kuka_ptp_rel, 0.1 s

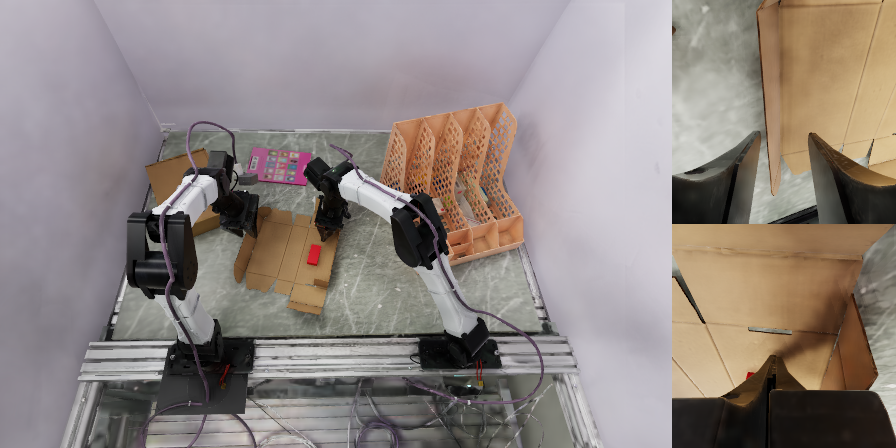R joints 40 139 118 -62 -4 53, 336 31 15, 3 12 -99, -21 -97 -13, 0. L joints -3 101 71 -49 16 6, 321 241 65, 17 -30 -94, -22 -94 26, 41. Camera -183 45 949, 51 -5 -86, -2 -100 4

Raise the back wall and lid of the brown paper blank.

L: PTP_REL {A1 -0.04, A2 0.00, A3 0.00, A4 0.06, A5 -0.22, A6 -0.20}
L: GRIP(39.9)
